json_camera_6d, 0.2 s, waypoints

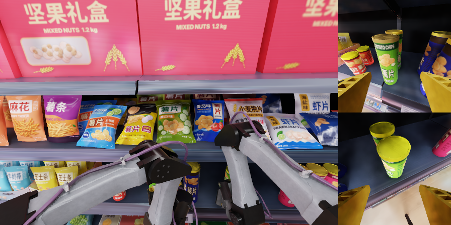R 287 381 688, 38 26 89, 89 17 -42, 92. L -20 318 677, -23 -24 94, 97 -11 21, 92. Camera 385, -2 -91 -40
{"right": {"position": [0.287, 0.381, 0.688], "rotation": [0.258, -0.951, 0.169, 0.890, 0.166, -0.424], "gripper": 0.092}, "left": {"position": [-0.020, 0.318, 0.677], "rotation": [-0.048, -0.964, -0.261, 0.972, -0.106, 0.212], "gripper": 0.092}}

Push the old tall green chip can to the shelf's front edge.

{"right": {"position": [0.287, 0.381, 0.688], "rotation": [0.258, -0.951, 0.169, 0.890, 0.167, -0.424], "gripper": 0.093}, "left": {"position": [-0.038, 0.323, 0.681], "rotation": [-0.055, -0.963, -0.265, 0.955, -0.128, 0.266], "gripper": 0.093}}
